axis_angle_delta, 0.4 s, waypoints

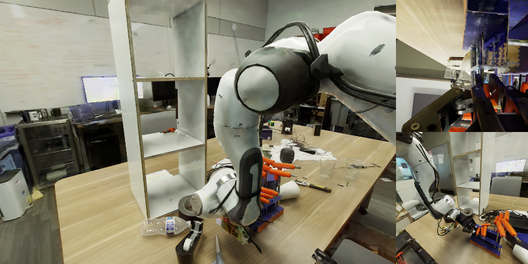R 487 -174 101, -3 -91 -40, 100 0 -9, 11. Camera 75 429 627, 78 -55 -29, -58 -81 -1

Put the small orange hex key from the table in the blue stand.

position: -0.1 0.0 -0.7; rotation: -0.41 -0.84 -0.37 0.6; gripper: 0.0
